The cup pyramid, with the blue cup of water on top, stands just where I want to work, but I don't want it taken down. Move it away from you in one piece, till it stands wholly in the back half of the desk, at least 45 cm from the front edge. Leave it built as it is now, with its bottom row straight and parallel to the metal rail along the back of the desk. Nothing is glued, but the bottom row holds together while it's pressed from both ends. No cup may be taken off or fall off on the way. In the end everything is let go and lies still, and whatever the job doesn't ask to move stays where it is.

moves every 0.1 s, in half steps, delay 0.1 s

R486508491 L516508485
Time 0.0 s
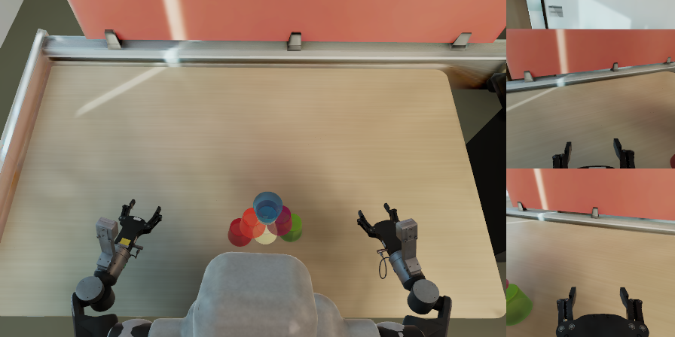C564 R585763346474528592596501527070e571740209 L426759348528526592596501471071e435737208

R473514481499496499500 L531518469
R459522473497494500500 L549528458497502500500
R454524473497494500500 L554530455
R451526473497494500500e506472469 L557528455496502499500e512458458
R468518481e521474476 L538520471e493466470
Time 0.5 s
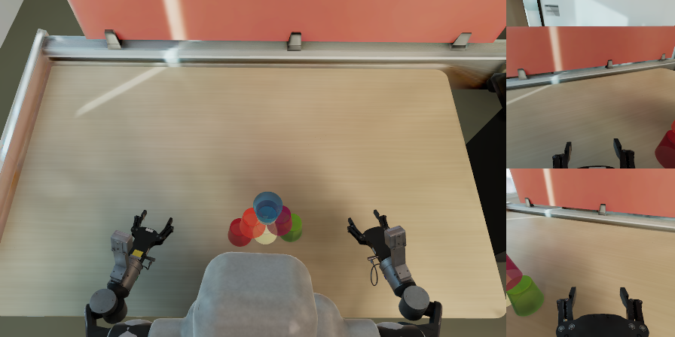C564 R576767341471529591595500530070e569738205 L437764339528527592596501471071e440732202

R463520480497494500500 L544522474
R455522480497494500500 L553526471497502500500
R448526478497494500500 L564532465e503468475
R465516484e511484486 L541518476e485474481
R463516488499496501500e517484489 L548522478497504500500
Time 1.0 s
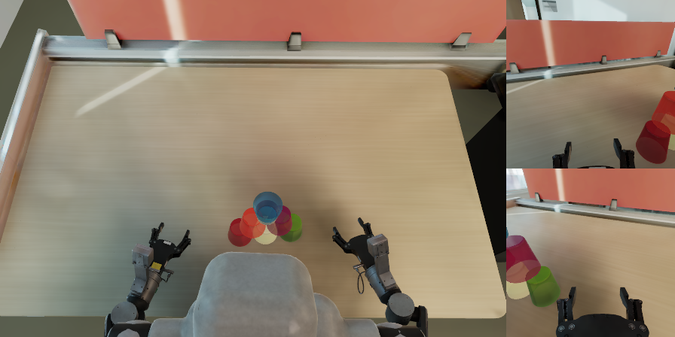C564 R566772336468530590594501534070e570733201 L448770332529529591595500470071e441726196

R451522484499492499500 L558524479496504501500
R442526484499492499500 L570530477
R463518488 L544518485e484490496
R463518491497496500500e511494497 L545520489e477494500
R453522492e514496500 L561526491497504500500
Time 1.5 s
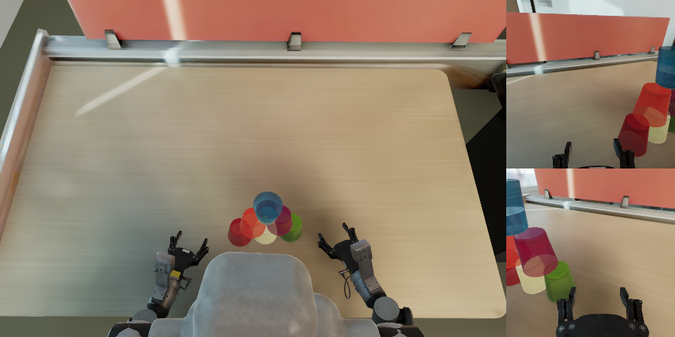C564 R556777334464531588593500538070e571732199 L460775329530531590595501469071e441724194

R439526489497492500500 L575530488
R458518491499494501500 L547516493
R463514497500496500500 L547518499497500500500e490510510
R458516500499496499500 L551520503e486516514
R455516500e507506507 L559520501
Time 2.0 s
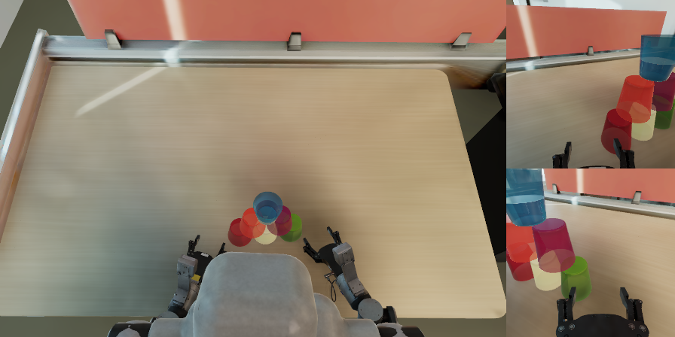C564 R544782332460533585591500542070e572732200 L474781327530533589595501468071e441726196

R465512501499496501500e511506509 L547516499499504499500
R470510498 L534512500
R477508500 L525508503e487512513
R482508501 L523508503e481512513
R484504501500498500500 L521508502
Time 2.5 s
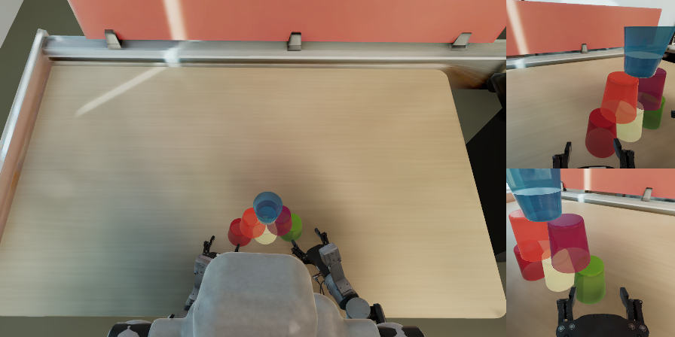C564 R538784332458534584590500544070e572733201 L482784328531533589594500467071e441729198

R487504501e514502506 L518506502
R489504503e514502506 L516506502
R487504501 L514504503e490508510
R489504500 L513506502497500500500e487508510
R492504500 L513504502
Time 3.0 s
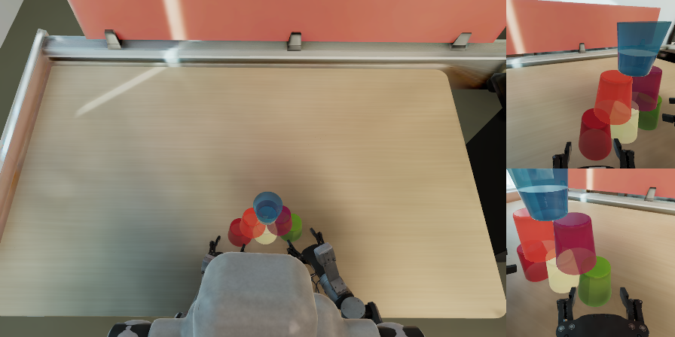C564 R535785332458534584589500545070e573734202 L486786328532534588594500466071e440731200

R496502501 L507500501
hold
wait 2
R493506515500498500500 L507506516
R486512528 L514512528
R481514538 L518516541
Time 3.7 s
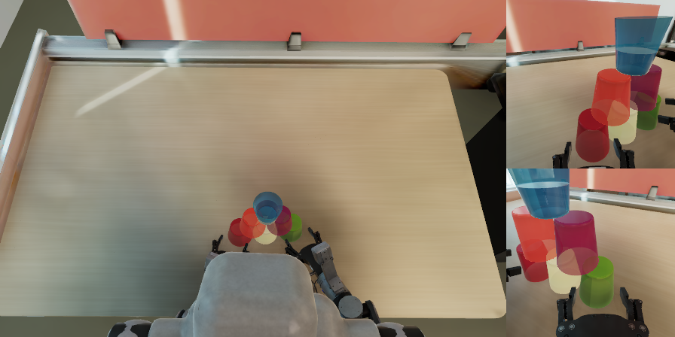C564 R533787335457534584589500546070e573736204 L488787331532535588594500466071e440733203

R481514538 L518516541
R487508527 L514508528e491526531
R488506523e508516523 L511506523e486522528
R490508521e511516523 L511508523
R488508520 L508508523
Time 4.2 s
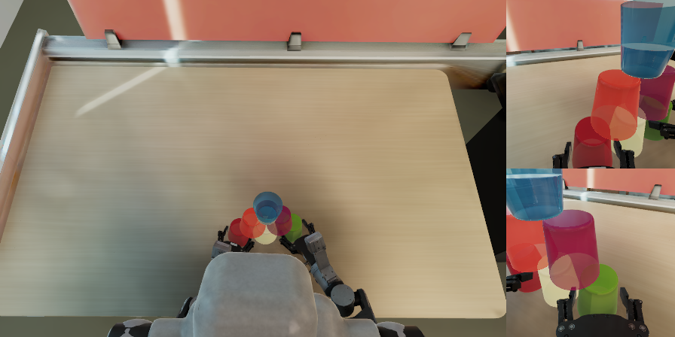C564 R529790341457534584589500546070e572741210 L491790338532535588594500466071e440740209

R493506515 L507506516
R494504511 L506506511
R497502506499498499483 L503504506501500499483e487506513
R500502503499498499483 L501500501501500499483e486504508
R500500500500500500487 L501500499501500501488
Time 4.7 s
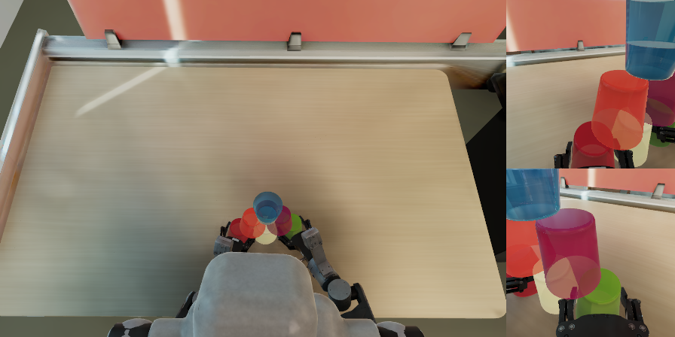C564 R528791344456535583589500546067e572743213 L492791341532534589594500466067e440742212

R500500500500500500487 L501502499500500500488
R500500500500500500487 L501502499500500500488
R499500496 L504502496
R497502491 L506504492
R492502491 L511504494
R486502494 L516504496
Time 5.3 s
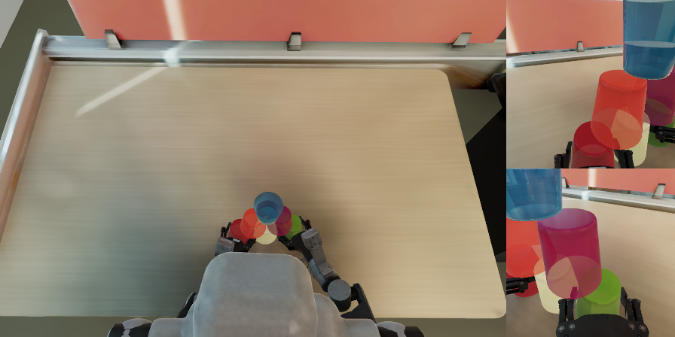C564 R528791343457534583589500546067e572743213 L492791340531533589594500467067e440742213

R487502496 L514504497e491504508
R489502494e510498502 L513504496e487504507
R487502493e510498502 L511504494
R487502493 L511504494
R486502494 L511504494
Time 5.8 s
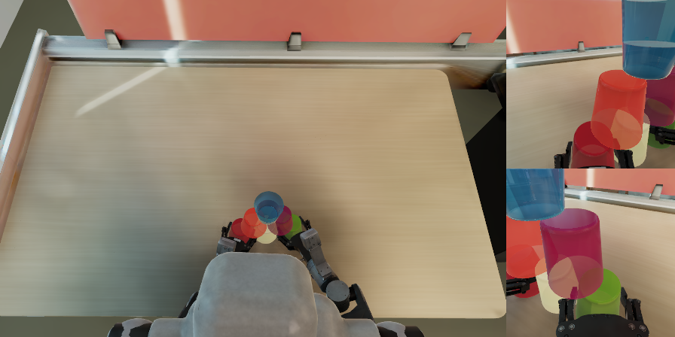C564 R528791343458534584589499545067e573743213 L493791341530533589595501468067e439743214

R486502494 L511504494
R487502493 L511504494
R487502493 L511504494
R487502493 L511504494
R487500498 L511502500
R487500504 L511500506
R489500517 L511500517
R488500525 L511500526499504499490
R486500531500500503490 L511500534
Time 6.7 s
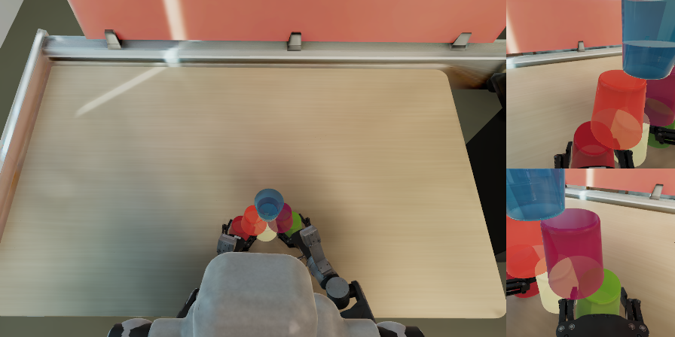C564 R528790347458535584589499545067e573745216 L493790344531534589594501467067e439744217

R487500532 L510500535
R487500532 L510500535499504499490e494518537
R487500532 L511500537e490518538
R486500534e505516534 L511500537
R486500534499500501490e507514535 L512500535500504497490
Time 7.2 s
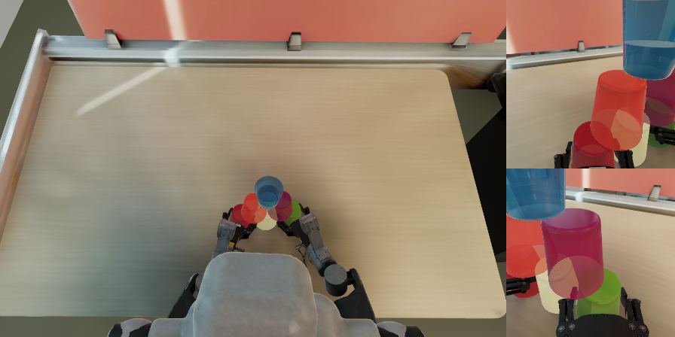C564 R528791356459534585590500543067e572749223 L493791354531534589594501466067e439748225

R486500534 L512500535
R486500534 L511500537500504497490
R487500532 L510498535
R486500531 L510498535499504499490
R486500534500500503490 L508498537e495512538
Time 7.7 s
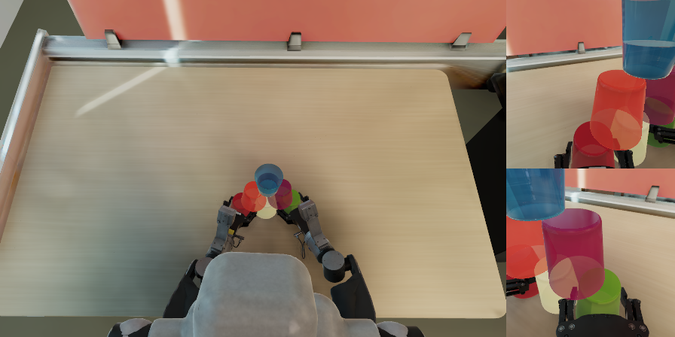C564 R528791365460535585590499543067e572752231 L493791363533534588593501464067e440752233

R486500534 L510498538e495510541
R486500534 L511498537501504499490
R486500534 L514498537
R484500532e505506537 L512498535500506500490
R486500528499500501490e507506533 L511498531
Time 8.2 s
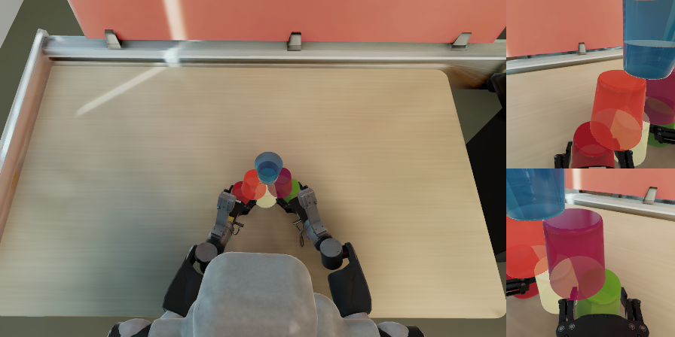C564 R528791374462534586591499541067e571754239 L493791373534534587593501463067e439754241

R486498520 L513498521
R486500514 L511500517
R487500513 L511500514
R486500511 L513500513
R484500510 L511500511e491500520
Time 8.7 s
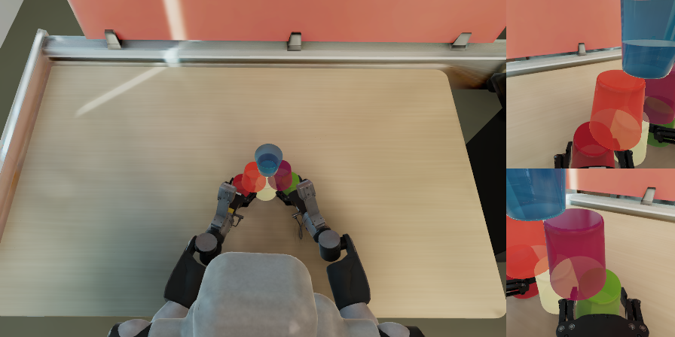C564 R529791379463535586592498540067e571755244 L493791378535534587593501463067e440755247

R483500505 L511500509e490500518
R482500507 L514500509
R483500508e507500516 L514500509
R482500504e508500511 L513500504
R484500498 L516500499
